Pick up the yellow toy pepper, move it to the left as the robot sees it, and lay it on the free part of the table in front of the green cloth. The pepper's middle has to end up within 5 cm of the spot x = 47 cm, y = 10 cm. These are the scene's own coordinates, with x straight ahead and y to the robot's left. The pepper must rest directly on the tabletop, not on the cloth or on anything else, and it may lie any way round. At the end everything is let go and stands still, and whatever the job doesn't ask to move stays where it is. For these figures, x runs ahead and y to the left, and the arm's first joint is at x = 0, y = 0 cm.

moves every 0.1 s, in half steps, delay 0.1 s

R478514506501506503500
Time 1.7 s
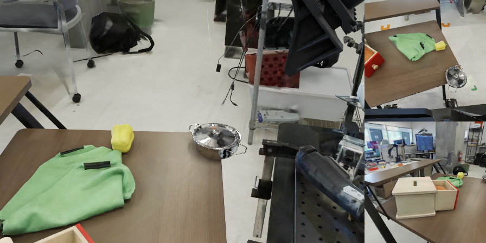C531 R536558383431568524533500595075

R457526513501512503500
R435554524499522502500
R422586526497530496500
R418598530499538497500
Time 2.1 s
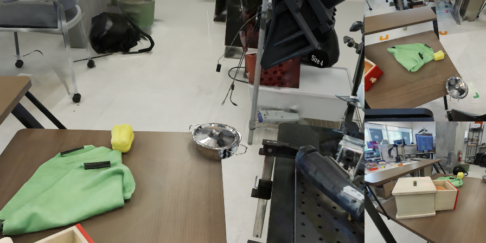C531 R526558386426561529538502593075

R418608533499546497500
R424610536499550497500
R428608540499554497500
R427594542502556501500
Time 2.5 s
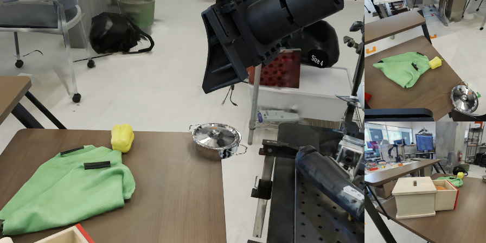C531 R510571390431559543555503584075

R422576544504556509500
R421570546505556512500
R422574547506556510500
R423582549506554510500
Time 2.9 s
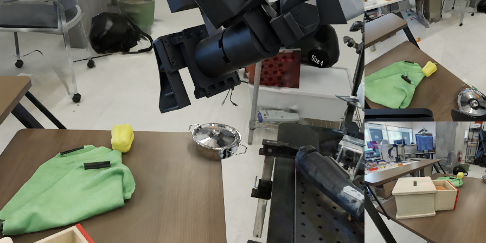C531 R495582397442555560574505567075

R422586551505554512500
R427588551506552510500
R430590553504548509500
R446584548505540507500
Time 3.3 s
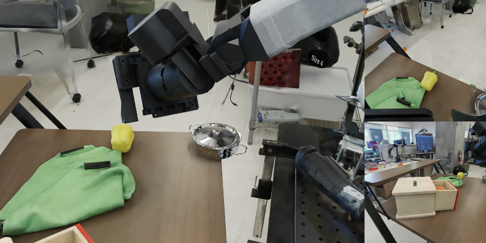C531 R480593405455550574588510546075

R458580548503534506500
R479568543504526502500
R488560539503520499500
R503548531502514496500
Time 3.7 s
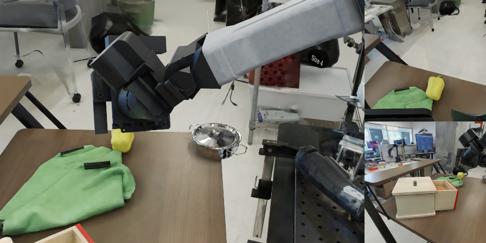C531 R471601410463546581593515534075

R511542526503512495500
R515540519501508494500
R515540515500506491500
R514542512500506491500
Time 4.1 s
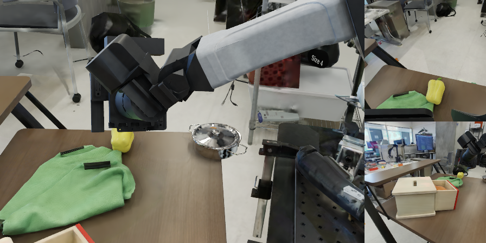C531 R470601412465545582594516531075

R514542512500506491500
R515540510500504491500
R511528508499502493500
R507512504
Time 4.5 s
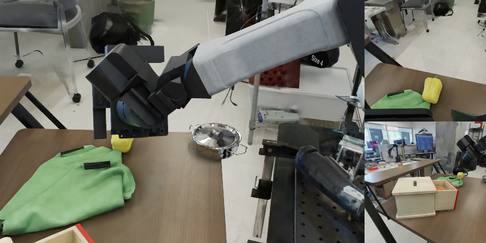C531 R471606413468546583595513529075

R504504500
hold
hold
hold
R502502496
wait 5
R499514511500502500500
R497528526
R493546542500506500500
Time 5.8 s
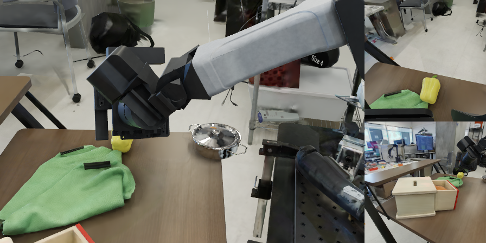C531 R471607414469546583595513529075

R490556556500508500500
R484550559500506500500
R478534557
R474516547
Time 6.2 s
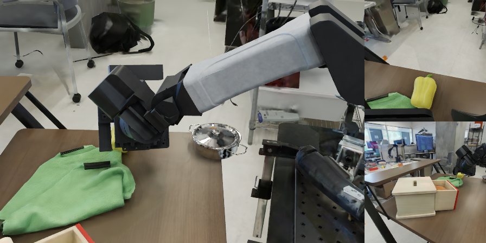C531 R472618421474547584596510524075

R473510542
R474506536
R477508531
R481506526
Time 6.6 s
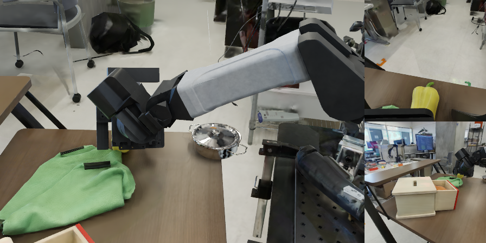C531 R469621427474546585597512523075

R483504523
R485498515
R488496509
R487494507
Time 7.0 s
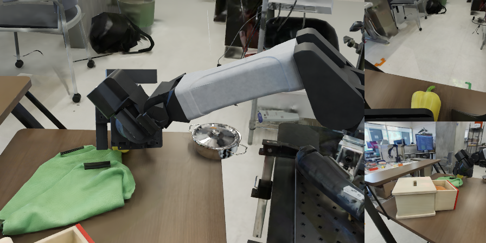C531 R468623430474547585597511523075

R487492507
R488492505
R490494506
R493496505
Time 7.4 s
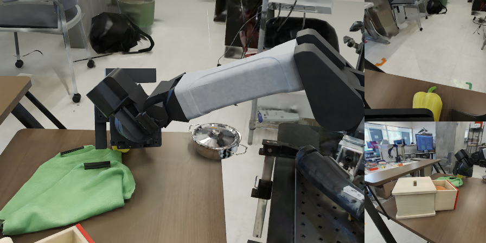C531 R468623430473547584596511524075

R494496506
R498498504
hold
hold
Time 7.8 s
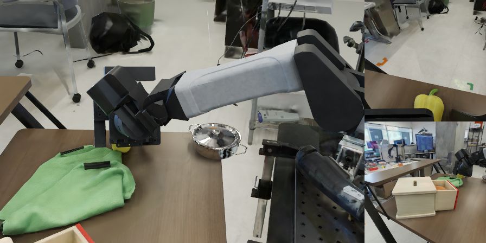C531 R467622431472547584596512525075

hold
hold
R501502498500502500460
R501502498500502500460
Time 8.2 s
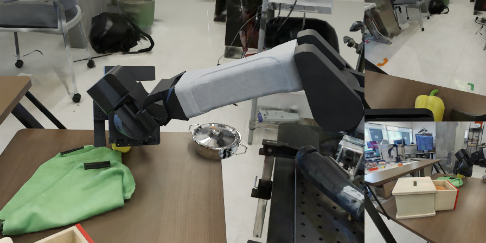C531 R467622431472547584596512525069

R500502500500502500460
R501502498500502500460
R500500500500502500462
R500500500500502500463
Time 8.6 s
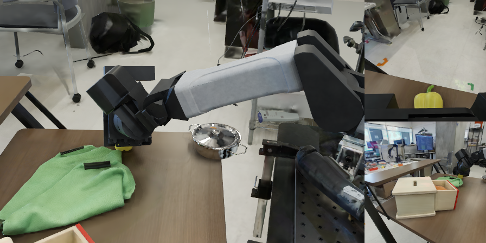C531 R467622431472547584596512525038

R500502500499502502463
R501466498
R502434496
R510398482
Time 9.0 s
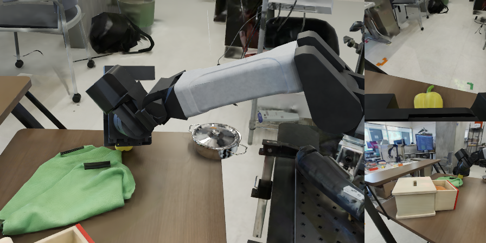C531 R467622431473548584596511524038

R511364467503500506490
R505368473504500509490
R493378480506500515490
R489410483504500514490
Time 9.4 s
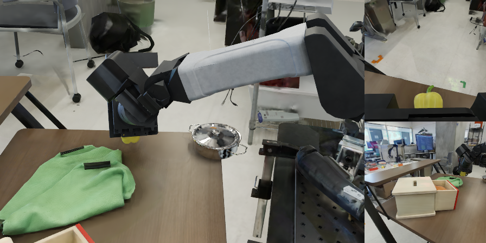C531 R470614429476549584597508523038

R496442486503500506490
R500456488
R497454489502498505490
R497456489502498505490
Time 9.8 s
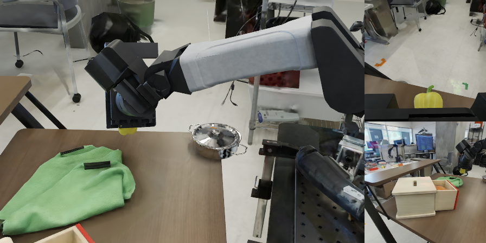C531 R470611428475548584597510523038

R495456493503498506490
R493464496502500505490
R496482500
R499500502
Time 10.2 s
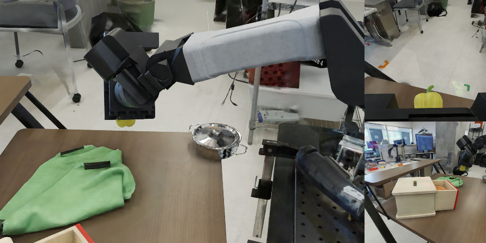C531 R470605427473547584596511524038

R495500504
R495500504
R496500503
R498506504
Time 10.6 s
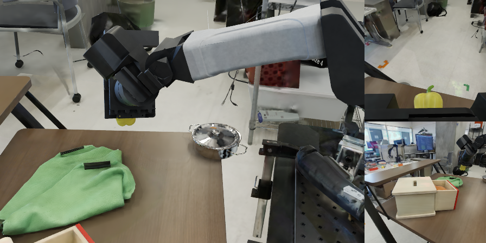C531 R470604427473547584596512524038

R499510502
R499510502
R502514501
R504522500
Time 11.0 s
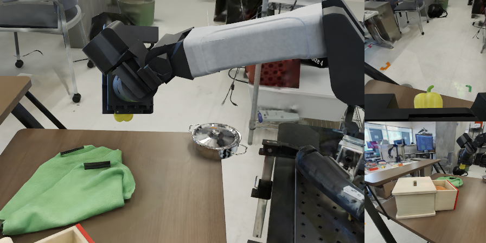C531 R469602427472546584596514524038

R506524501
R506524501
R520518472500490496490
R532514445500482496490
R551500410499466490490
R541454388498452499490
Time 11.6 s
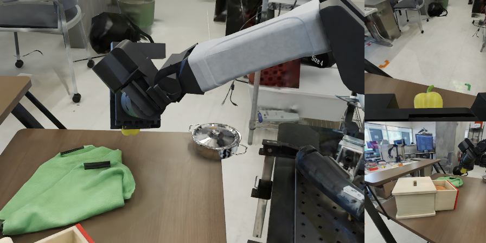C531 R473611424471547584596512526038

R532420383498442504490
R528418386500440504490
R534442391499438502490
R541472390500436496490
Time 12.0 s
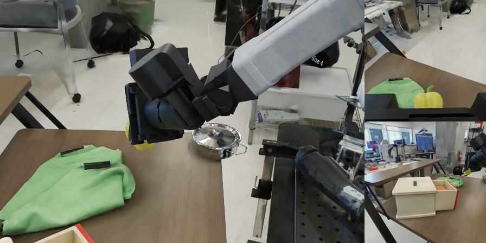C531 R479605407451546574586515548038

R546492386499434493490
R545496383499434493490
R545498379500434496490
R545500376500434500490
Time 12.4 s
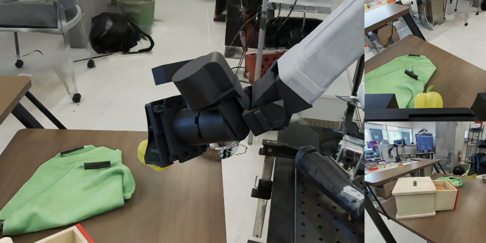C531 R487607392433548557570514570038

R543516382502442501490
R544532390501452498490
R537546415501466498490
R530552437501478498490
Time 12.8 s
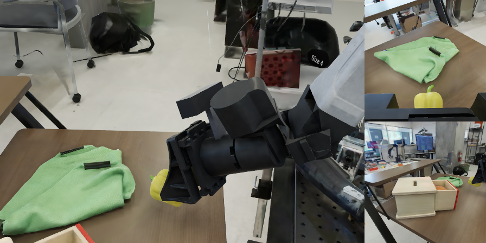C531 R493612375421548538550515585038

R522556464501488498490
R526574478502492492490
R528568486501494489490
R522550489502494492490
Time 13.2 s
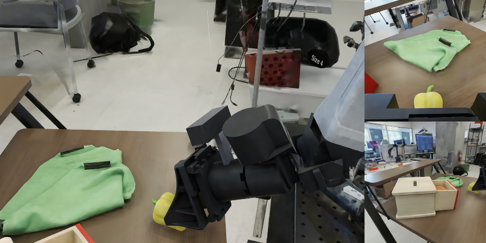C531 R494619370418546534546517587038

R517524489503494495490
R516518488503494495490
R517518489501494494490
R517518489501494494490
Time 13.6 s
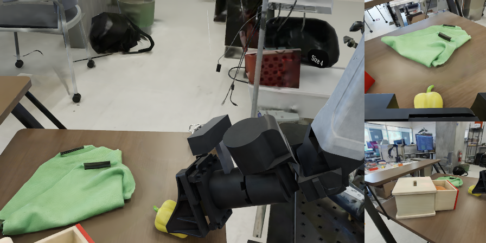C531 R495622370418546534546517587038

R517518489501494494490
R517518489501494494490
R516516491502494492490
R515516492502496492490
R515516494501496494490
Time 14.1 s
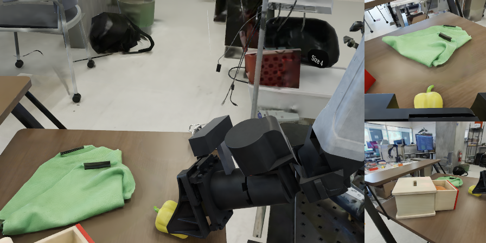C531 R495622370417545534545516588038

R515516494501498494490
R514516496499498493490
R513514498499498493490
R511514497
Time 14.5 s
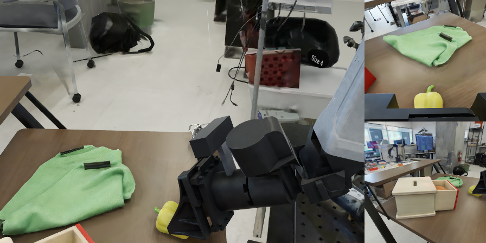C531 R495622370417545534544515588038

R509512496
R509510496
R508510498
R510510499
R508510498
R508510498
R508510498
R508510498
R508510498
R508510498
R508510498499500497537
R508510498499500497537
R510512499498500495535
R502502505498502499516
R501502514
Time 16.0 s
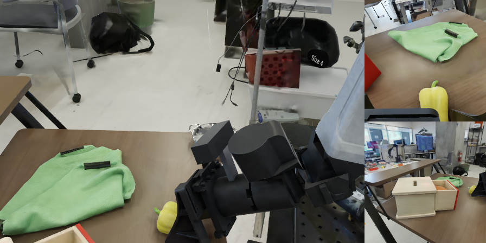C531 R496623367417546530541515590070

R503502515
R502502513
R514474508
R525444504
R543408496
R541372488500504512500
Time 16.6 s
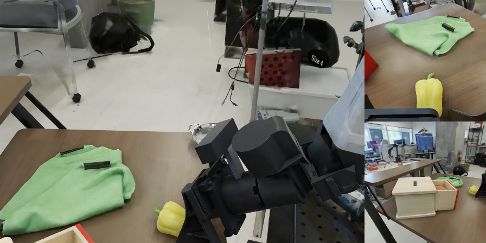C531 R503623367421554530543511590070

R531344485501506523500
R500356479500500530500
R495360477501500532500
R488398489499502527500
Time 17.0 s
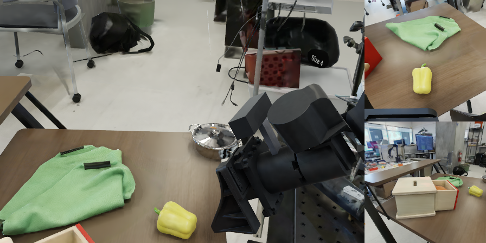C531 R514612365424557531544509589071

R481412494499504527500
R464424499499504527500
R464432499500504525500
R464432499500504525500
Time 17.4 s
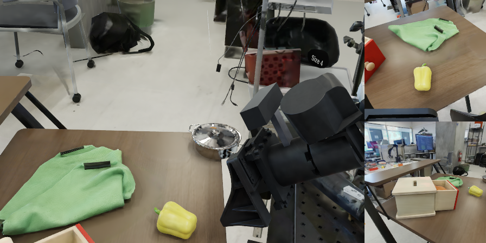C531 R516608364424557531544510589071

R464432499500504525500
R467438498499502522500
R473452499499502518500
R479470500499500511500
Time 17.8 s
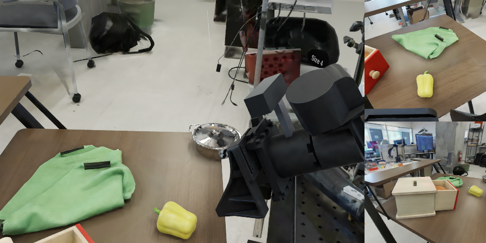C531 R514603364420551532544513589071

R485480499499500506500
R488486498
R491490500
R496496500
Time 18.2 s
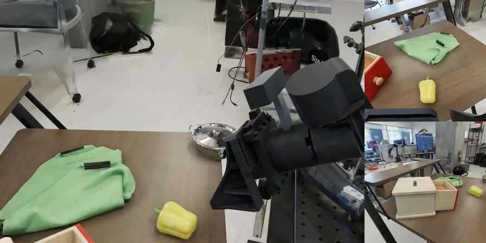C531 R512600364419548533544514589071

hold
hold
hold
hold
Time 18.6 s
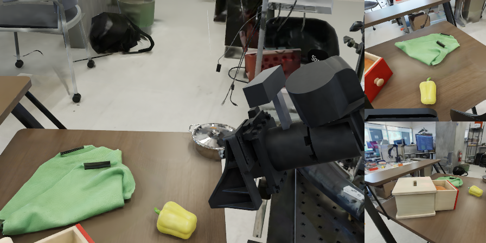C531 R512600364419548533544514589071

hold
hold
hold
hold
